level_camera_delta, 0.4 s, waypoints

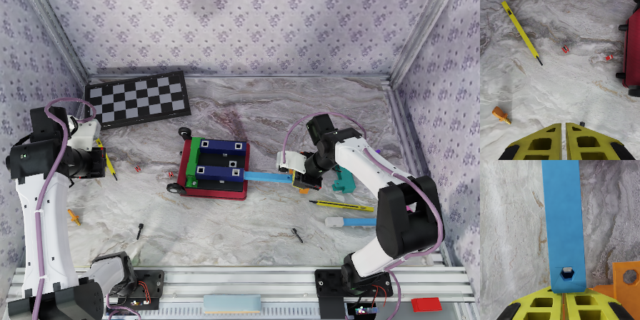R 160 869 437, -38 92 4, 14 2 99, 0. L -342 696 395, -1 88 47, 100 -1 2, 0. Camera 953, 0 86 50, 100 0 0

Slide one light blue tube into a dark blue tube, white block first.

R459498511501499501500 L500500500500500500500
